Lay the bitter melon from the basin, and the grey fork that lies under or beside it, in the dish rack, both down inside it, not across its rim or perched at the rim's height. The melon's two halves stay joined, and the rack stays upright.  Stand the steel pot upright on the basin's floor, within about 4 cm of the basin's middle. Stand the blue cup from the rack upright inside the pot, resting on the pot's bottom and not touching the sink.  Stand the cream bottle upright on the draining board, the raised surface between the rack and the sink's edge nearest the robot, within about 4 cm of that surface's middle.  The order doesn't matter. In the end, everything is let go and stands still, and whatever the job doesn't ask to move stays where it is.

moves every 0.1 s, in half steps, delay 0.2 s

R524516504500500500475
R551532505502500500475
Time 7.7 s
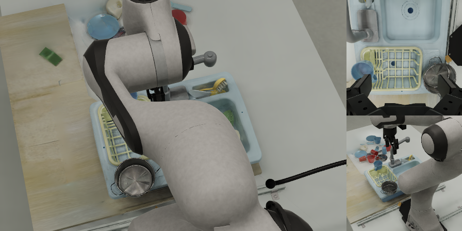C562 R487750393500600496527497404085e519662282

R575548506502500500476
R567546503502498498490
R570552501
R572554501
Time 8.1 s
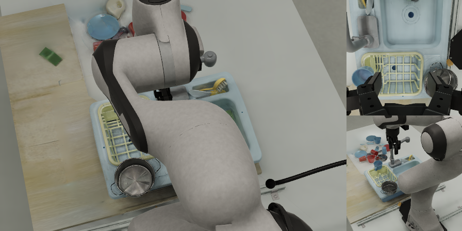C562 R494753394499600497526497403060e519662281

R581560502504496498500
R589566503
R593568503
R587566501
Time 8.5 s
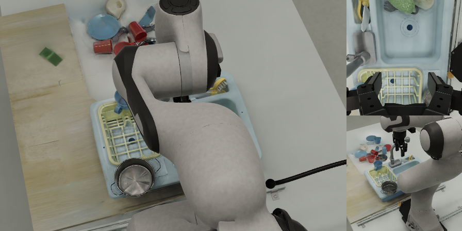C562 R504759395499600499526499403060e518662281

R564554501
R555548502
R547544503
R545540503
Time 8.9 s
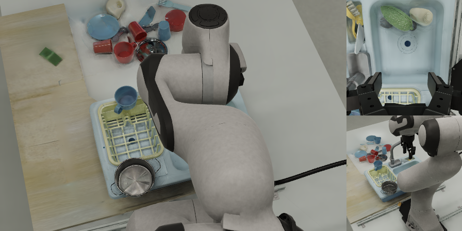C562 R514766395498600500526500403060e518662283

R542538502500496496500
R538536500
R534532499
R530530499
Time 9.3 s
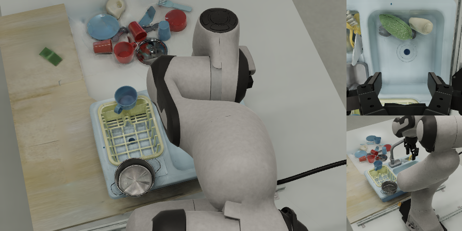C562 R519769396499600500526501403060e517661285

R528528499
R528528499
R526528497
R522524498
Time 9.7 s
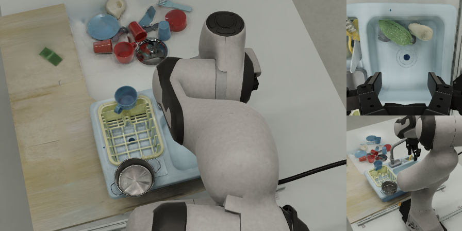C562 R522771397499600501526501403060e517660287

R518522496
R514518497
R512518497
R512516497
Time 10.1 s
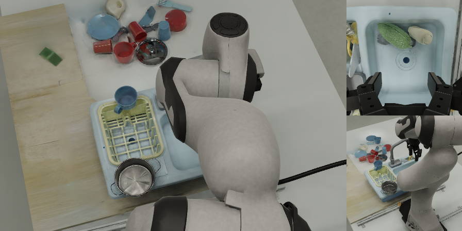C562 R523772397499600501526501403060e517660288

R512516497
R510516497
R508512497
R504506498
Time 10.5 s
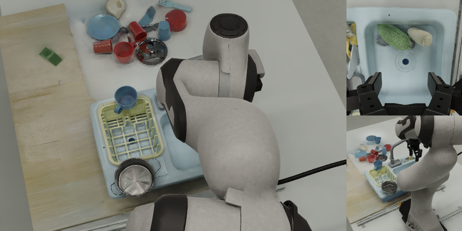C562 R524774396500600500527500404060e517659289

hold
hold
hold
hold
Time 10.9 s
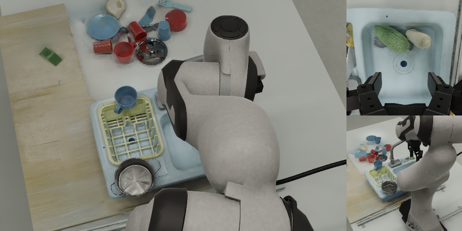C562 R525775396500600499528499404060e517659290

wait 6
R473496489498494500468
R445494475496490502468
R426494467496486502469
R407500455494484503483
R396504448492486505500
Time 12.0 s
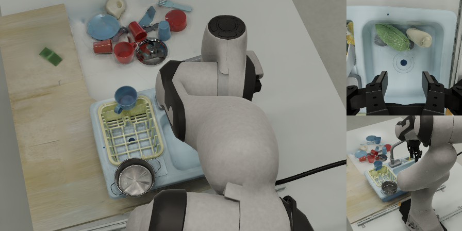C562 R522775395501600499532498405031e517659289

R396508446493490507500
R396510444493492507500
R396512444493492507500
R400510446493492507500
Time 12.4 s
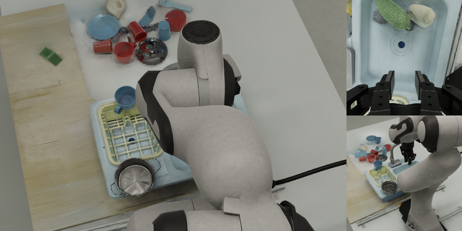C562 R508776389501600496541496409028e519661285

R398510446493492507500
R398510444492492505500
R402510446492494505500
R402510444490492505500
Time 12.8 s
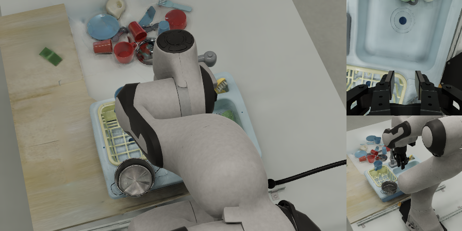C562 R495778384500600494548495412028e522662284

R402508444490492505500
R408508447490492505500
R429506455490496505500
R440508460490498505500
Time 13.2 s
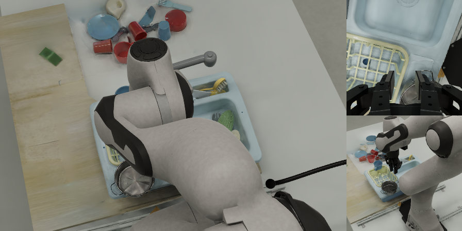C562 R484779379499600492553494416028e524662285

R448510463490498503500
R450512465490498503500
R452514467490500501500
R457516470490500501500
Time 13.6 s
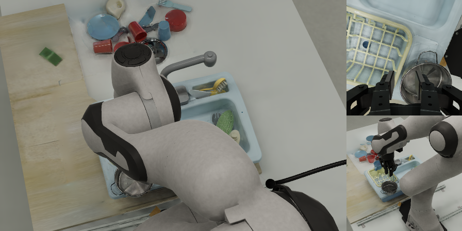C562 R477779375498600491558494418028e526662286

R461516474492502501500
R463516476492502501500
R464516480492502501500
R462516480492502503500
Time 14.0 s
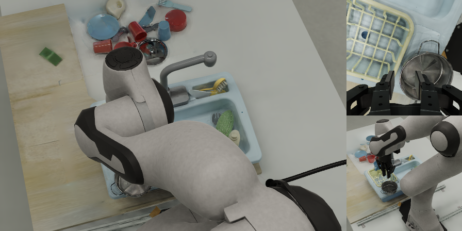C562 R474779373498599489559493420028e526661287

R464514482492504503500
R468512485492504501500
R475512489494504501500
R477510490494506501500
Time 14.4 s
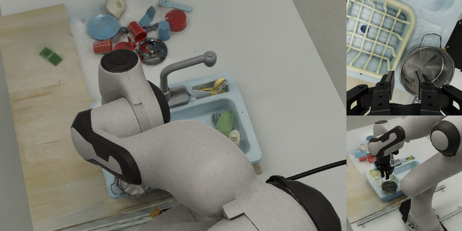C562 R472780372498599488561492421028e526661288

R477508490494506501500
R477508490494506501500
R481508494496504500500
R486506497
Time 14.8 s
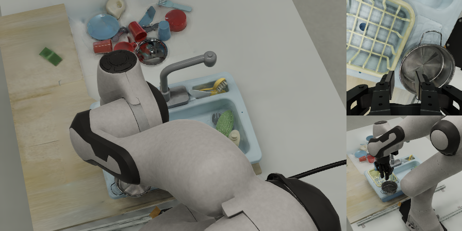C562 R470781371497599487559491420028e526661289

R492502501
R496498502
R500496502
R502496502
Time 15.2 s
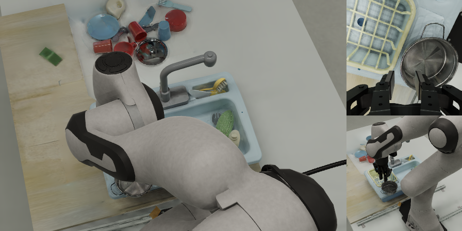C562 R469782370497599486559490420028e525660291

hold
R504498498
R504498498
R504498498
R504498498
R504498498
R504498498
R504514498
R504528498
R504538498500502500500
R504536500
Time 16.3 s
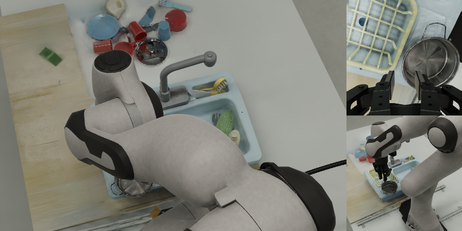C562 R469782371497599486559490420028e524659291

R502538500
R500536502
R500536504
R500536502
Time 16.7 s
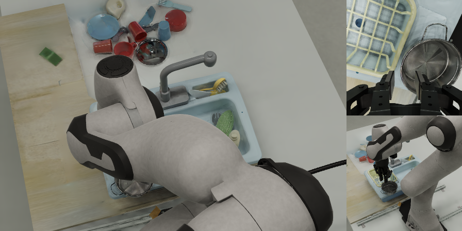C562 R469786370497599486558491419028e523659293

R500534502
R500534502
R500530500
R498524500
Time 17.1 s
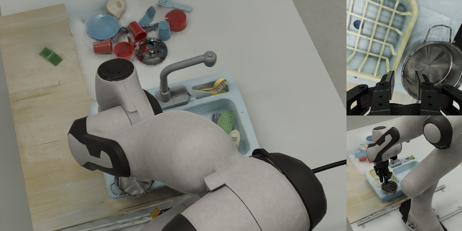C562 R469789371497599486557490419028e521658296

R498518500
R498514500
R498512500
R498512500
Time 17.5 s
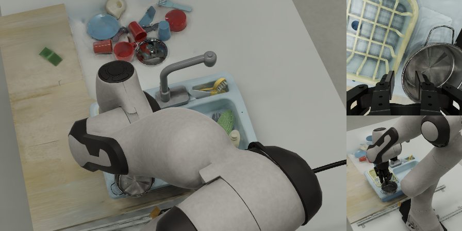C562 R469790371497599486557490418028e520657298

R498512500
R498510498
R498506498
hold
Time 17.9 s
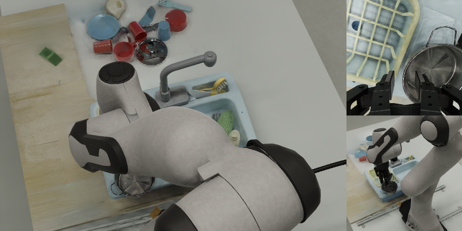C562 R469791371497599486558491419028e520657299

hold
hold
hold
hold
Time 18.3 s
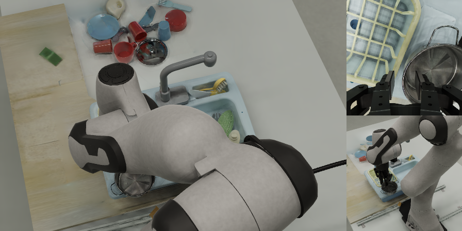C562 R469792370497599486558490419028e519657300

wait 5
R500496502500502500472
R500496502500502500472
R500496502500502500473
R500498500500502500487
R500498500500502500492
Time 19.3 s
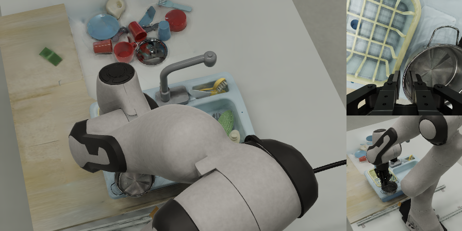C562 R469792371497599486558490419008e520657300

R500498500500500500492
R500498500500500500492
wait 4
R508456503500508500492
R513414507500514500492
R538410522502528500492
R564422538504538500492
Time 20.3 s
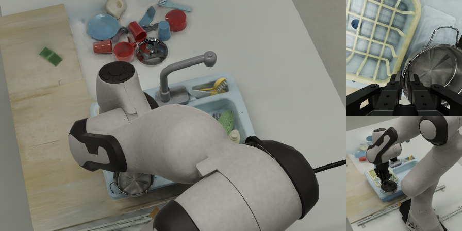C562 R469789371496599484556489418008e521658296

R566456533506532497492
R580482534503532494492
R586498537501534492492
R590504539501534490492
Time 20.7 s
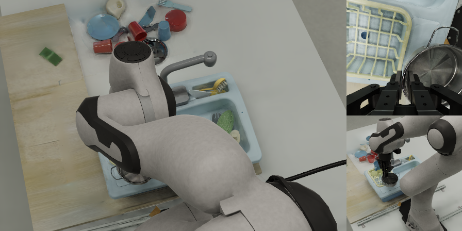C562 R475778376491599487543492410008e524661287

R597506542499536490492
R599508546501538490492
R600508550499538490492
R600514554499538490492
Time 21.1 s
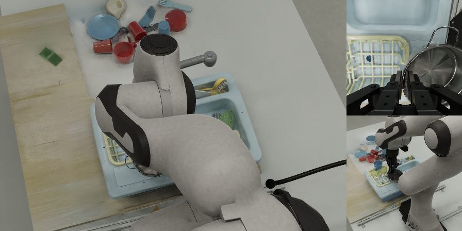C562 R486777381489599489526492404008e522661285

R600522558499538492492
R598530556497536490492
R598538556495540490492
R600542556493542491492
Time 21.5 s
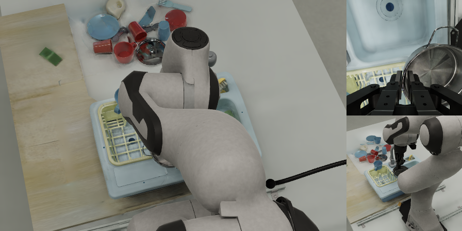C562 R500778388486599493505494400008e518660288

R583538548493536491492
R581548544493538491492
R575554541493540491492
R562550532495534492492
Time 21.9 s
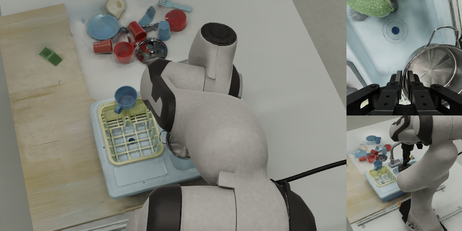C562 R510781394485599495488493401008e516657295

R547556525493528493492
R534556521493524495492
R524556518496520496492
R520554516496518496492
